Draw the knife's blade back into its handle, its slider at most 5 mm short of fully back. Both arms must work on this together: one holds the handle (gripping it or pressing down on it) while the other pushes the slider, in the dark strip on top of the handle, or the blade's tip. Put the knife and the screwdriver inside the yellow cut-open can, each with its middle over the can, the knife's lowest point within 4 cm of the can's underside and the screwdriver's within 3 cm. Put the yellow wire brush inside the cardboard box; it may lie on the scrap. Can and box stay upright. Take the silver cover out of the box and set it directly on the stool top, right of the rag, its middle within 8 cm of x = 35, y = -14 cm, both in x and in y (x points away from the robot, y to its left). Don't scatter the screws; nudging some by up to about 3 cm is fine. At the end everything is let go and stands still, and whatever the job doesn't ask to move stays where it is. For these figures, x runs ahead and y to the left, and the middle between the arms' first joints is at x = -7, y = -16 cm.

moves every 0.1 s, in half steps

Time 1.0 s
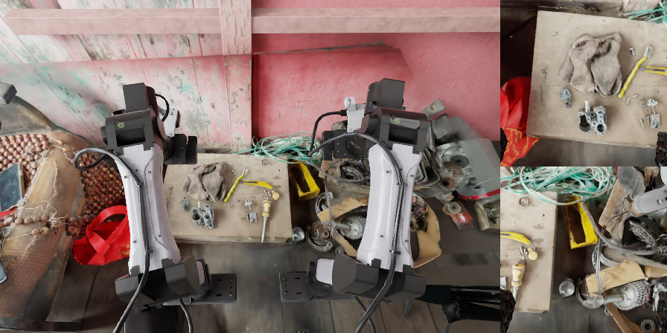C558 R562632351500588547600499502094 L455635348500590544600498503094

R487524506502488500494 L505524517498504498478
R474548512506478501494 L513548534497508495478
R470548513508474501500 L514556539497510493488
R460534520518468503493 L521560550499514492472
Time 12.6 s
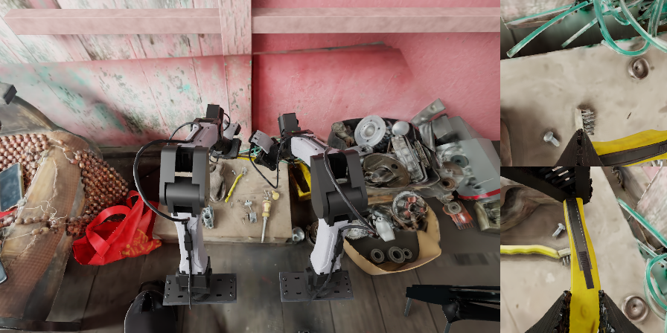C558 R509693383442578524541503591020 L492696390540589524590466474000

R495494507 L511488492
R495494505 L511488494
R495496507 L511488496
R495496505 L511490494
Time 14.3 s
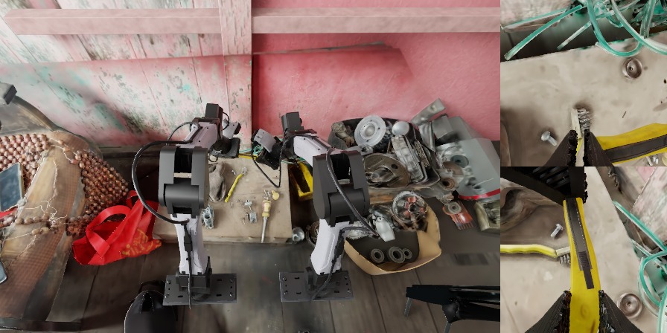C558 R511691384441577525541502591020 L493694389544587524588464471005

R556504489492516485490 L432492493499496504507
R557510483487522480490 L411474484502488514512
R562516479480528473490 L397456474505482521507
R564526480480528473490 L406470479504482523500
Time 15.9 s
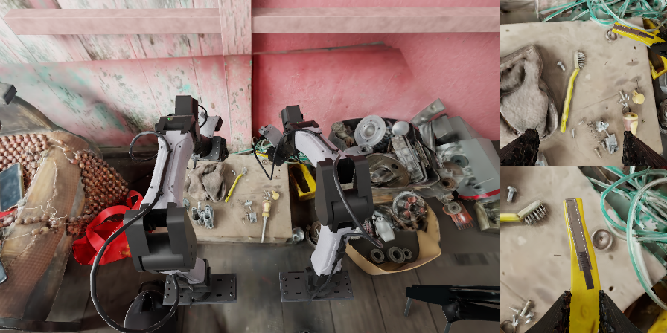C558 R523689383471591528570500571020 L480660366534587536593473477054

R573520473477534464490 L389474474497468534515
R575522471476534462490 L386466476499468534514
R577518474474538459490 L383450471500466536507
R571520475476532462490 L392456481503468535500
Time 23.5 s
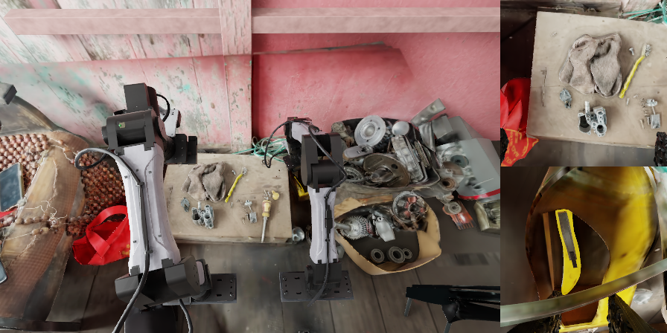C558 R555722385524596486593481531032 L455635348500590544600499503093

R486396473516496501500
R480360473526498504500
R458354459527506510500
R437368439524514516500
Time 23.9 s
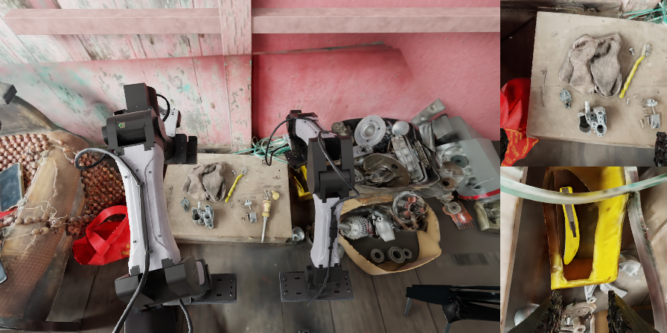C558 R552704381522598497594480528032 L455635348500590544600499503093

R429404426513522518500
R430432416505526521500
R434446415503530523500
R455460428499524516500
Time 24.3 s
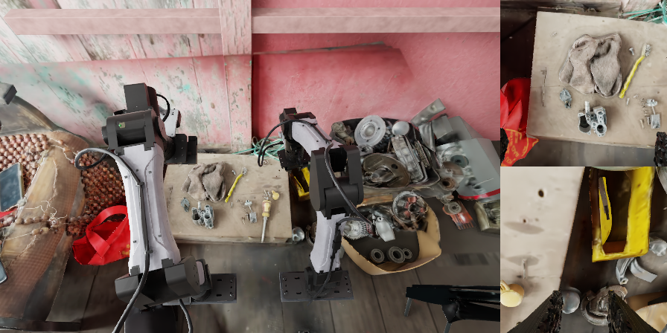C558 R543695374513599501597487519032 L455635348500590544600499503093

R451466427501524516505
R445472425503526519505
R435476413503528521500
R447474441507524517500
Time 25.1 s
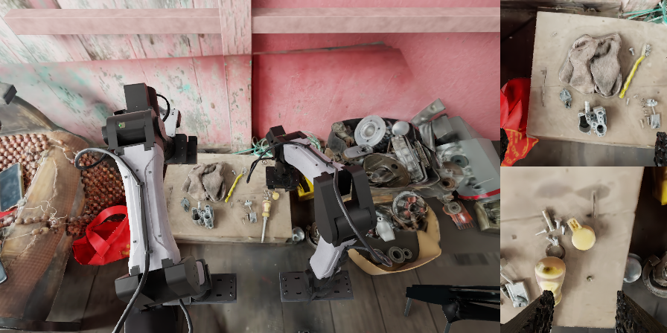C558 R527694353498600500600502498043 L455635348500590544600499503093

R461494478512518514500
R468494483512516514505
R473496482510514512505
R473496478510512512500
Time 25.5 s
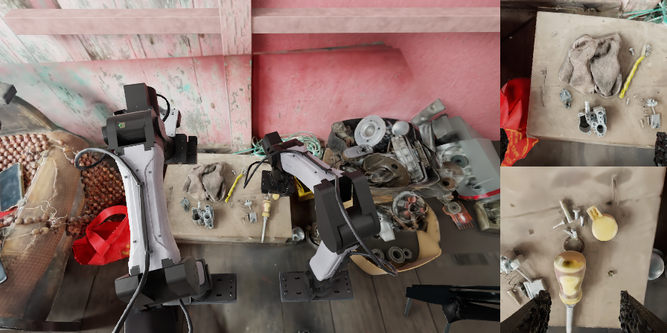C558 R523696349494600502599506491047 L455635348500590544600499503093

R475494480511510510500
R478492484511510510500
R480492487509508509500
R480492485509508509500
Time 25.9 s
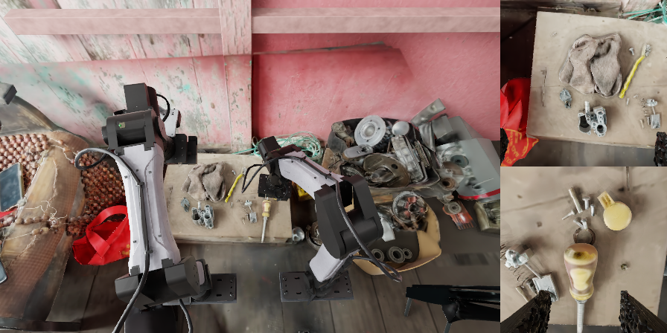C558 R521697347492600503599509487047 L455635348500590544600499503093

R480492483509508509500
R484492485509506507500
R489490490507504507500
R493488495507502505500
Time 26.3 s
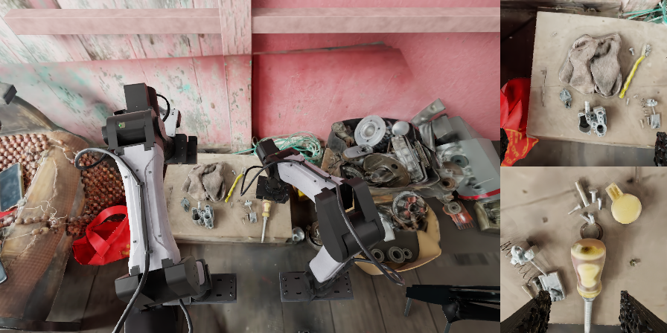C558 R519697346490599504598510485047 L455635348500590544600499503093

R495488495507502505500
R495488493505502505500
R495488493505502505500
R495490495506500503500
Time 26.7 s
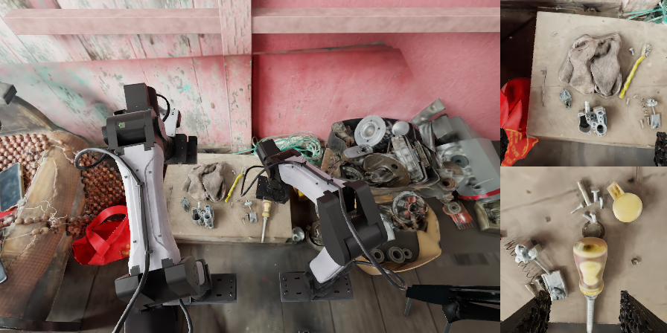C558 R519696345489599506598512485047 L455635348500590544600499503093

R496496497
hold
hold
hold
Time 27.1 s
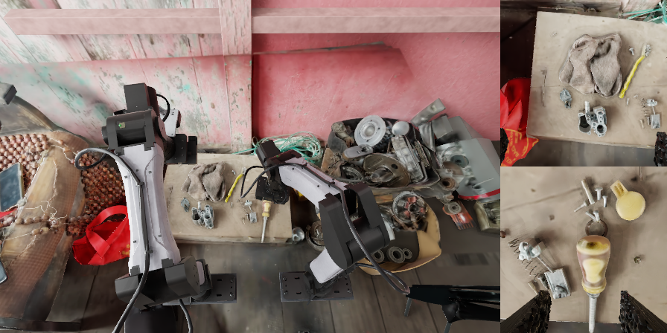C558 R518696345488599507598513485047 L455635348500590544600499503093

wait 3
R501522494490500496500
R500542490483500491500
R498562486476500488500
R497574483472498487500
R498564489476500488500
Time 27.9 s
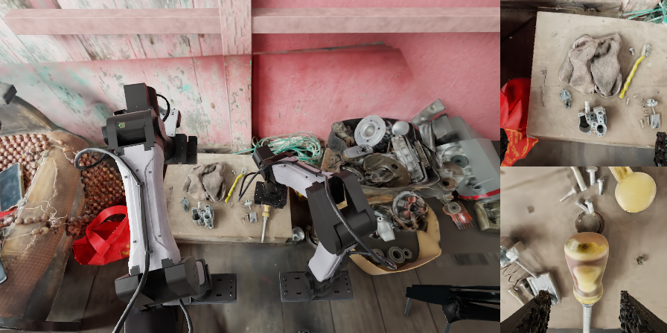C558 R518703343492600498599507485047 L455635348500590544600499503093

R497554495481500491500
R494546501483500491500
R491542505485498494500
R493528509489498494500
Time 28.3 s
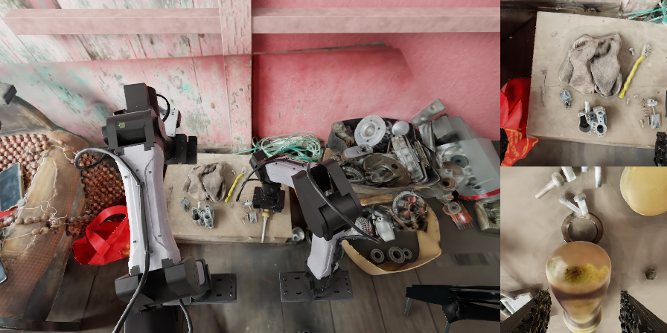C558 R519712341498599487599500485047 L455635348500590544600499503093

R495514507494500497500
R495506507
R495504507
R495504505496500499460
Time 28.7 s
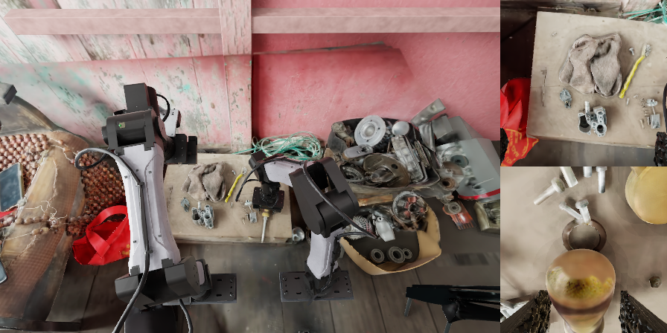C558 R518713341498599487599500485038 L455635348500590544600499503093

R495502505496500499460
R498504502496500497473
R500504498496500497472
R501504496496500497472
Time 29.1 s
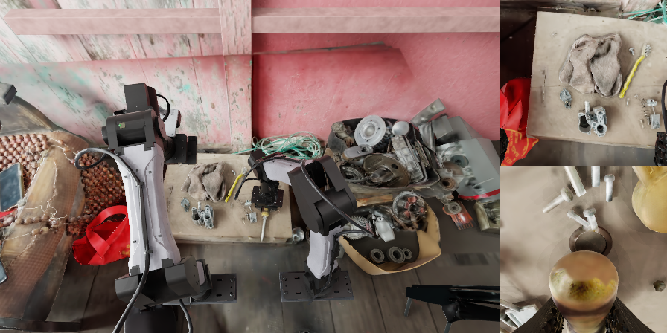C558 R518713342498599486599500485028 L455635348500590544600499503093

R504472501508500503490
R506442503521502509490
R509408506534502515490
R511380508543504521490
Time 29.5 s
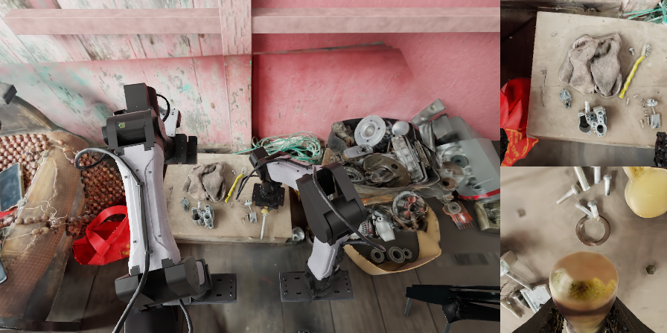C558 R517705343493600496599506485028 L455635348500590544600499503093

R513386508541506521490
R516406502534504515490
R519450493519504509490
R520480489508504503490
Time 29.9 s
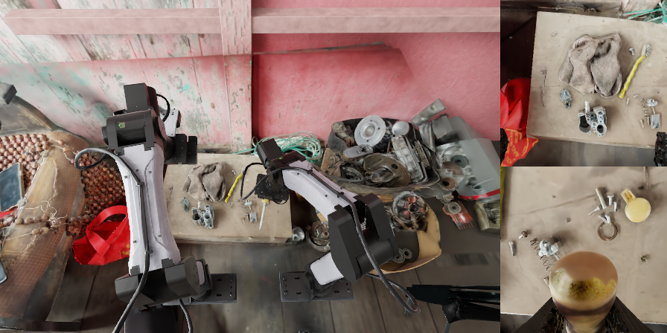C558 R517691345484598514597518486028 L455635348500590544600499503093

R518498487
R516500488
R514498490
R514498490
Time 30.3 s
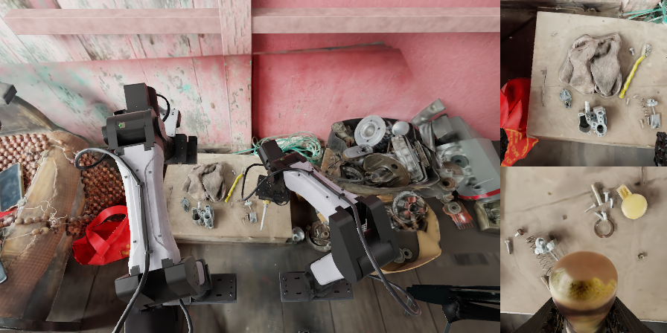C558 R518691344484598514597518485028 L455635348500590544600499503093

R511494494
R506492499
R502496500
hold
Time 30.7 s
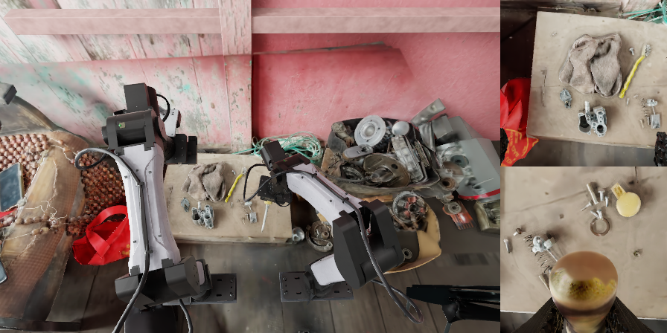C558 R519690344484598515597518485028 L455635348500590544600499503093

hold
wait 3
R513482520511498494490
R524464538524498490490
R537444560537496484490
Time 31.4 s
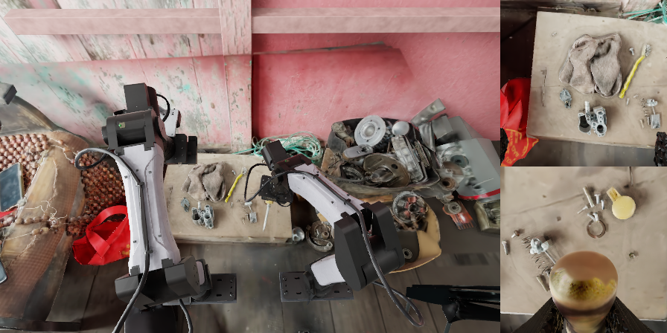C558 R520689345485597518597517485028 L455635348500590544600499503093

R546428578548496477490
R551426589553494474490
R549424603559494475490
R534436592550496479490
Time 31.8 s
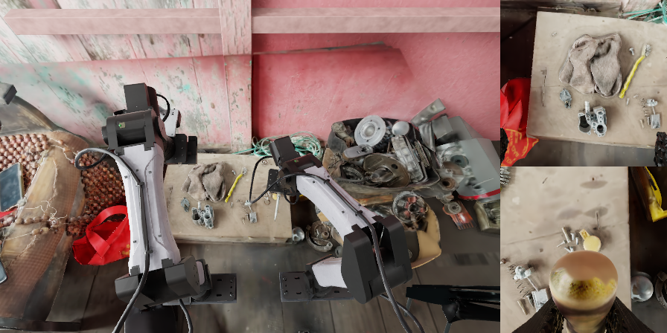C558 R527683351494594532599510489028 L455635348500590544600499503093

R535440599554496480490
R538446603556494478490
R532452590549496483490
R538462591550496479490
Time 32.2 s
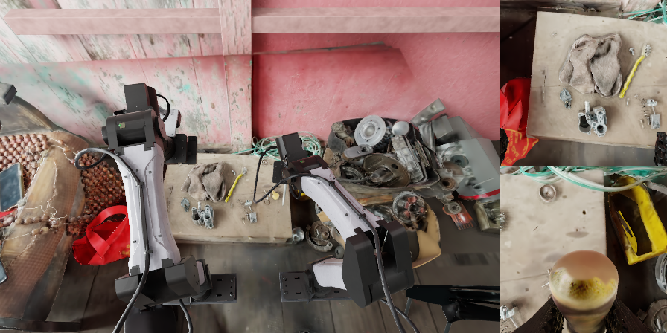C558 R533679361501586550600503493028 L455635348500590544600499503093

R543468598554496478490
R537470587548498481490
R540468595551498482490
R540466607558496481490
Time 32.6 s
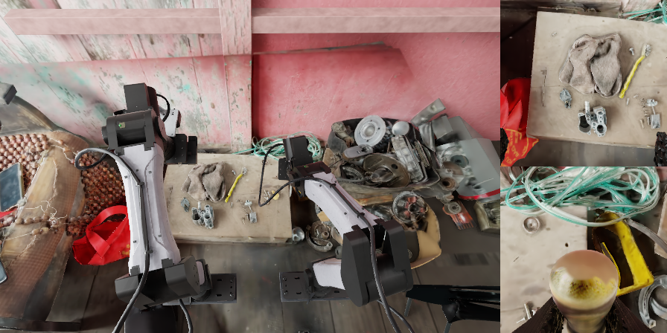C558 R539679369506577563600497496028 L455635348500590544600499503093

R535472597551498482490
R539478601552498480490
R540474607556496478490
R537472597553498482490
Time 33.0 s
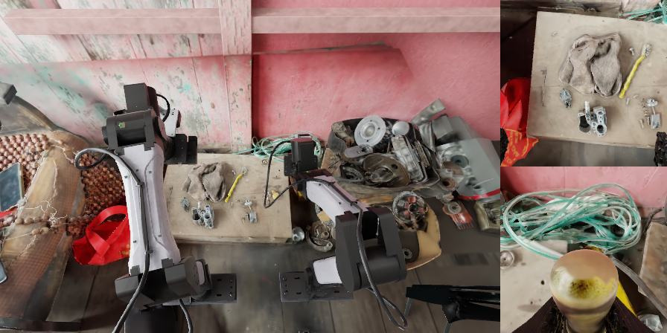C558 R546683379510566574599489496028 L455635348500590544600499503093

R532484590545498483490
R523492587539496486490
R516508575526498488490
R509520558515498492490
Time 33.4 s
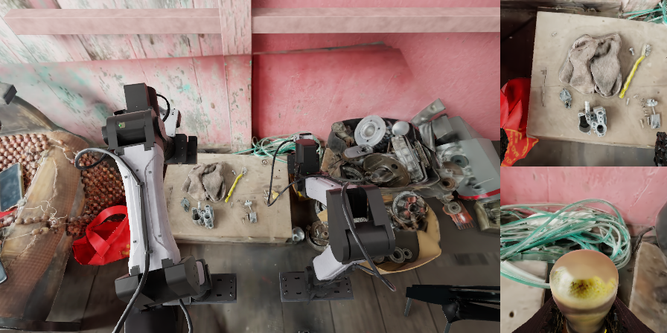C558 R550689387513560579598483496028 L455635348500590544600499503093

R501520547511498496490
R499520544509500497490
R501522545507500497490
R501524547505500497490
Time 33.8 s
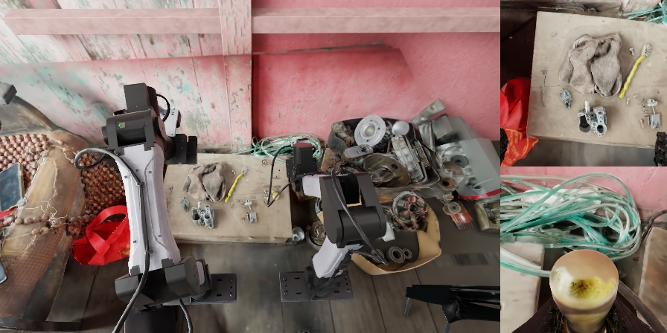C558 R551699386514566574598481498028 L455635348500590544600499503093

R503520545507500497490
R503518543507502497490
R507518535506502499490
R507520532504502499490
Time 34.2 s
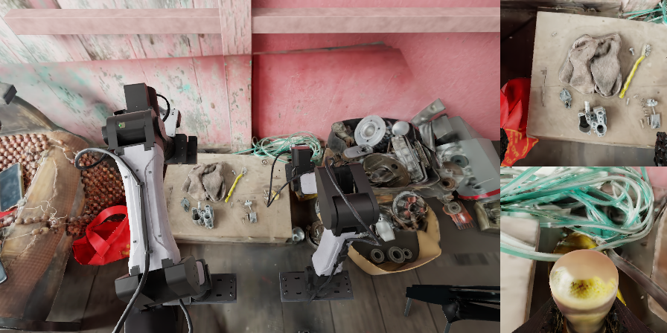C558 R551706386515571569598480499028 L455635348500590544600499503093

R505504535510502500490
R503506535510502500490
R503506535508500499490
R503512533508500499490
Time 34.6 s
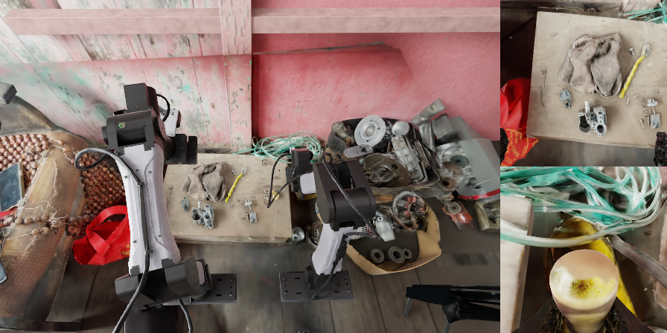C558 R552711384516574566598479499028 L455635348500590544600499503093

R503502535510500500490
R500500536510500500490
R500496536512500500490
R500500536510500500490
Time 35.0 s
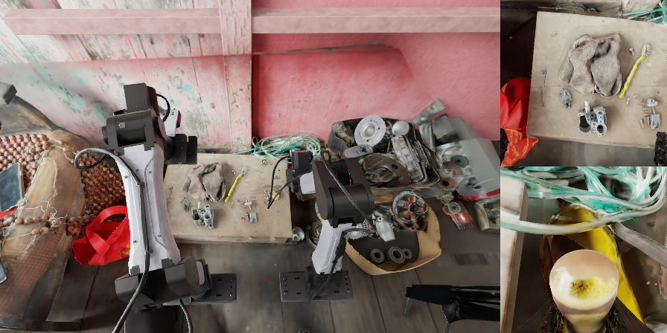C558 R553715383517576563598479499028 L455635348500590544600499503093

R500500536510500500490
R501502535510500500490
R503504533508500499490
R501502533510500500490
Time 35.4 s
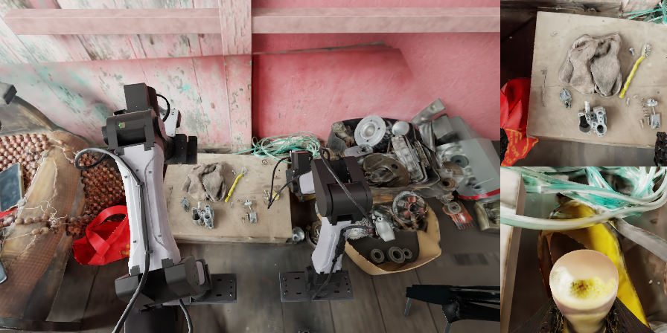C558 R553716383517576562598479500028 L455635348500590544600499503093

R501498533510500500490
R501494535512500498490
R499492534512500498490
R499492534512500500490
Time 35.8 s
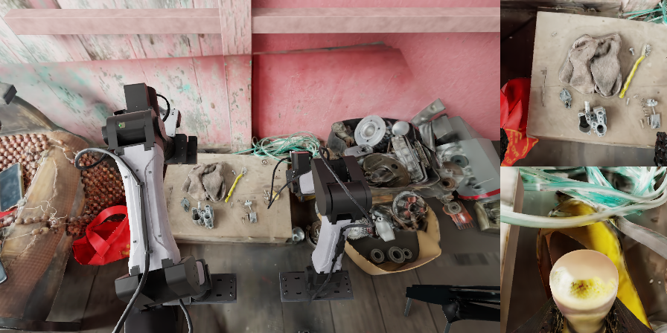C558 R553717383517577562598478500028 L455635348500590544600499503093

R499492534512500500516
R499490532512500500516
R500488526510500500515
R501488516506500499500
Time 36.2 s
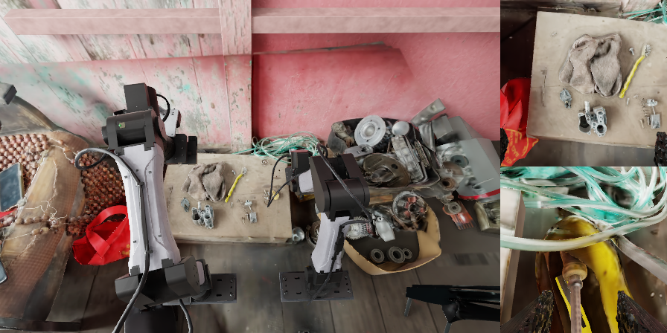C558 R553716387517574565598479499043 L455635348500590544600499503093

R503496505
R502502498
R503504494
R503506494
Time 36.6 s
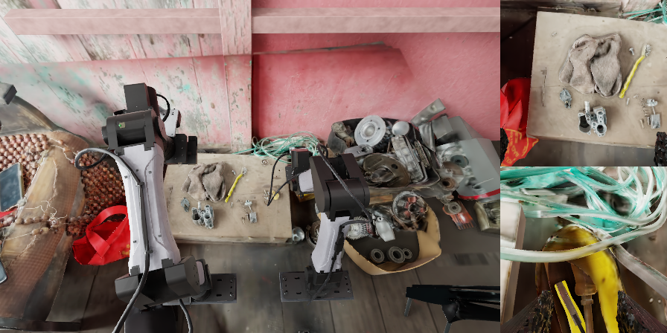C558 R553715388517573567598479499044 L455635348500590544600499503093

R503506494
R501504494
R501504494
R501504494
R501504494
R501504494
R501504494
R501504494
R501504496
R501504496
R501504496
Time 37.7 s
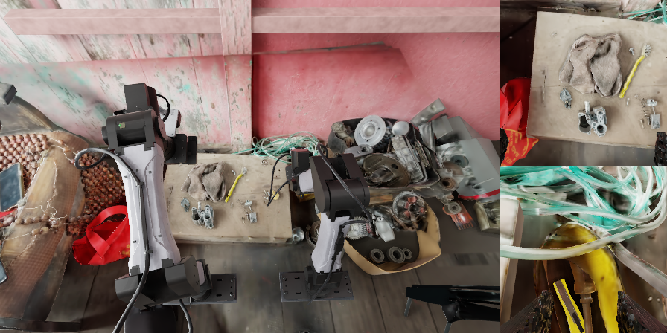C558 R553716388517573566598478499044 L455635348500590544600499503093

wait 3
R495470495508500501500
R491438491516498502500
R486404486524498504500
R482374487532498505500
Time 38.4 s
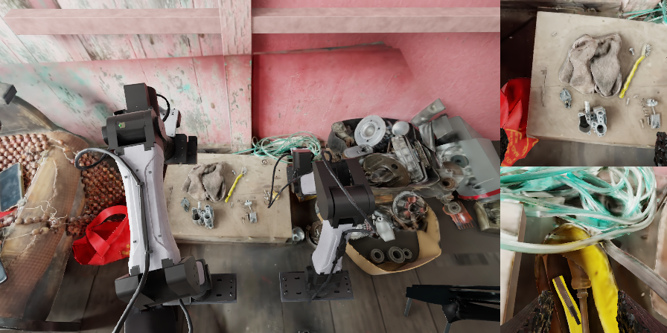C558 R554709386517570569598478498044 L455635348500590544600499503093

R456376485527502508500
R429398473516506513500
R413438462499512518500
R415464458489518520500
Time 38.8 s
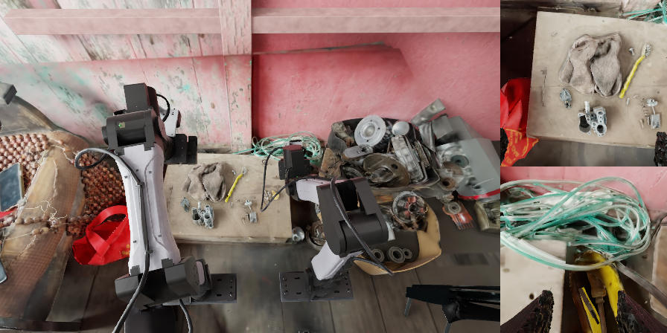C558 R542695383514565575598483497044 L455635348500590544600499503093

R426472466485522520500
R428470470487526520500
R426468468486528522500
R428472466486526522500
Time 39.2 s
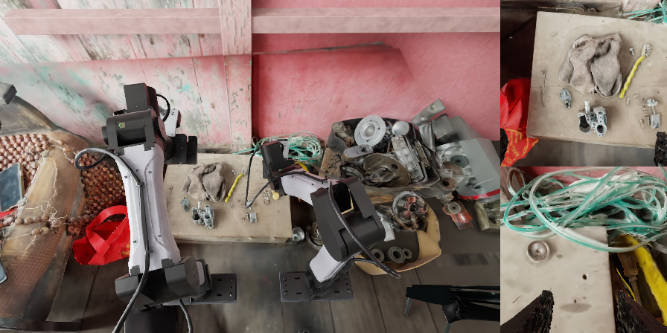C558 R528692379513572568599491491044 L455635348500590544600499503093

R427484464485526520500
R429498463481528519500
R429508463479526517500
R429514461479526517500
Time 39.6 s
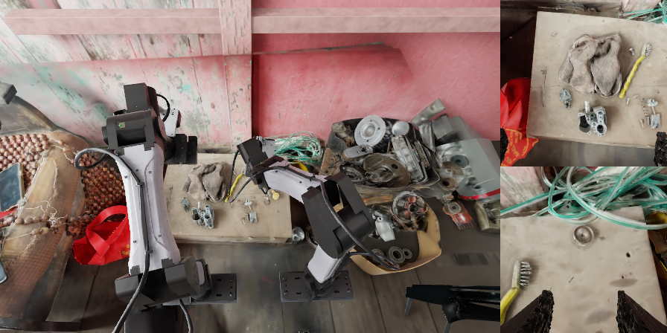C558 R516690376511577562599498484044 L455635348500590544600499503093

R430516459479528517500
R429516461479526517500
R429520461481526517494
R435520461481524515494
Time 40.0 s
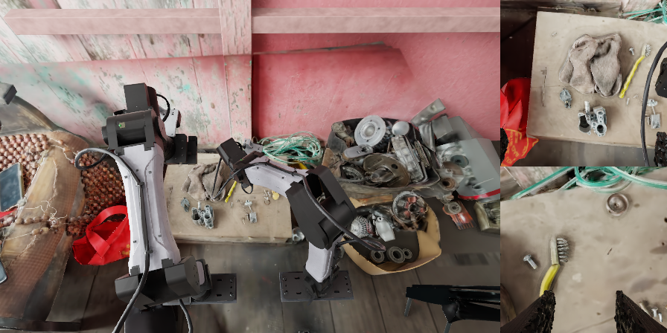C558 R502693371511584553596504474040 L455635348500590544600499503093

R439520464481522515500
R446518467483518516500
R464512472486514512500
R470510473486510510500
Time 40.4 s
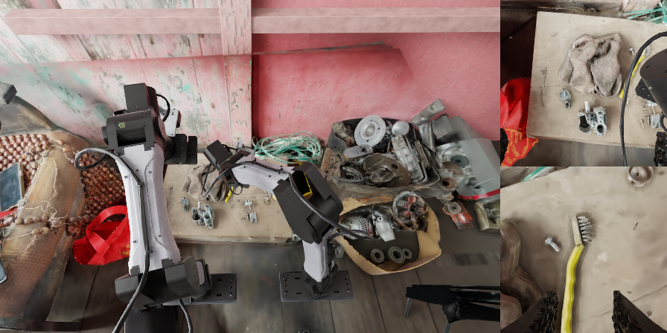C558 R495695369510587549594508467038 L455635348500590544600499503093

R471510477487508508500
R467510477489508508500
R469510477489506508500
R471508477489506508500
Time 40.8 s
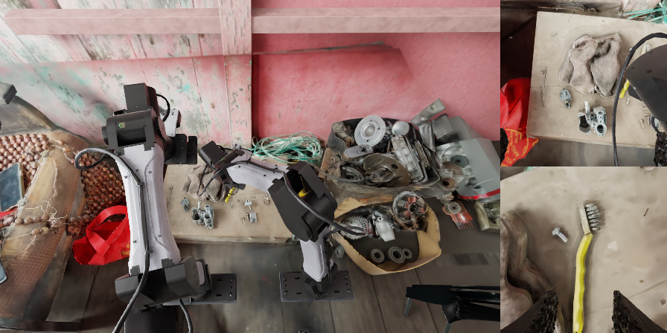C558 R492696368509588546593509464038 L455635348500590544600499503093

R475506480489504506500
R475508480489504506500
R475508478491504507500
R481508479491504505500
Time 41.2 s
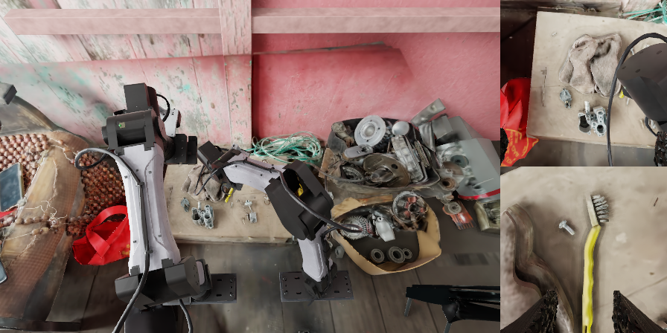C558 R489697367508589545592511462038 L455635348500590544600499503093

R485504481491502505500
R488502484493502503500
R490502486493500503500
R490502486493500503500
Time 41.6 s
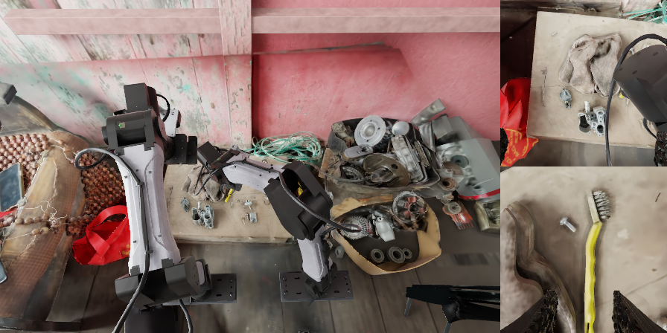C558 R489697366508590544591511461038 L455635348500590544600499503093

R490502486493500503500
R492502489493500503500
R493502491
R499502494
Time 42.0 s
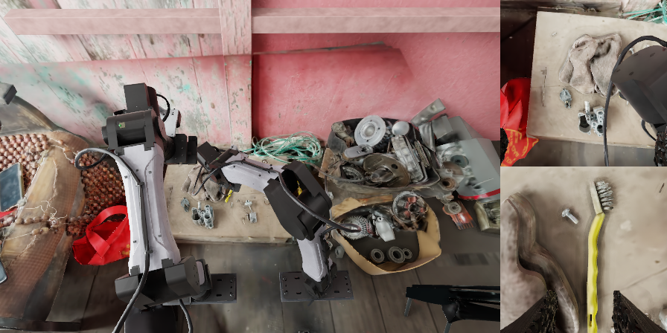C558 R487697365507591542591511461038 L455635348500590544600499503093

hold
hold
hold
hold
R503520509499498496495
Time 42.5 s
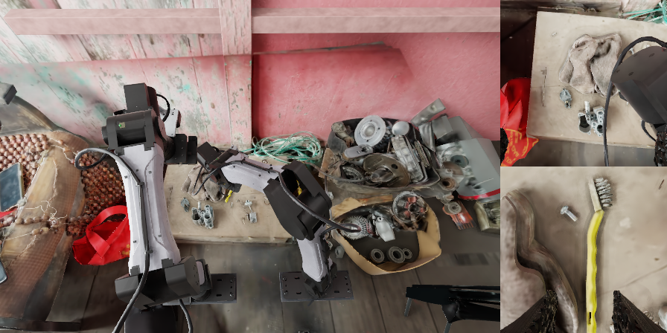C558 R487697365507591541591511461037 L455635348500590544600499503093

R505540517495496491495
R506556523494494489495
R509558530494494489500
R507548532495494493500
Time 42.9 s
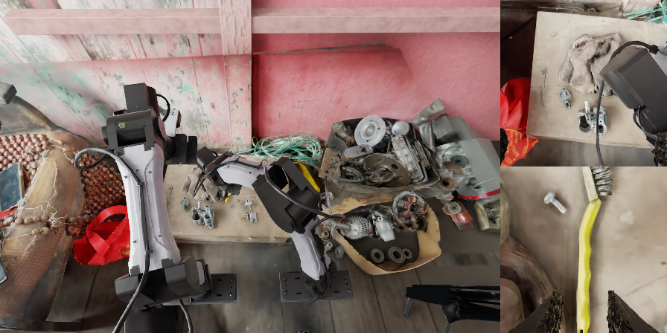C558 R488707365512593535592502462032 L455635348500590544600499503093

R509538536497498495500
R507534535
R505532531500500498500
R502520525
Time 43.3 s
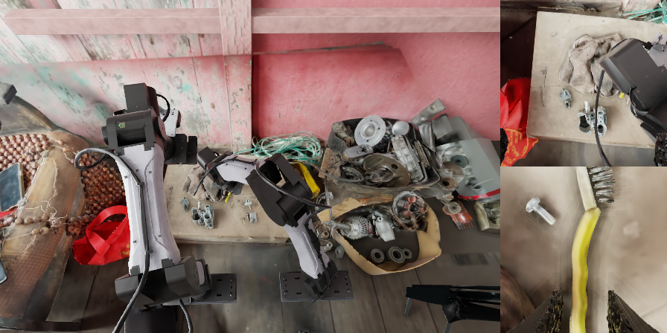C558 R490713367516593532592498461032 L455635348500590544600499503093

R499508522
R499500520
R501500518
R501500518504498503469
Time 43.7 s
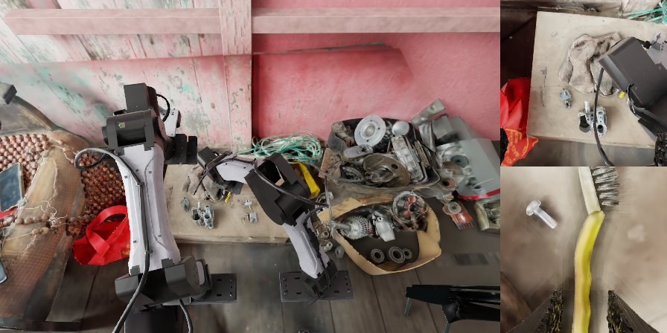C558 R489714368516593532592498462021 L455635348500590544600499503093

R499500516504500503469
R498500512502500500489
R497500506502500500492
R500500502500500500492
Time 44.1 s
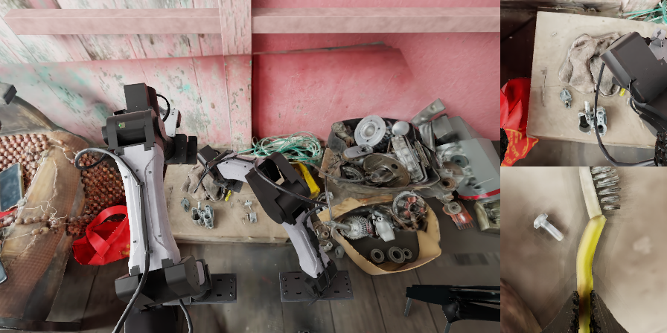C558 R489714370515593533592499462009 L455635348500590544600499503093

R502500500500500500492
R509472495504500503492
R513444492509502507492
R520412487514502512492
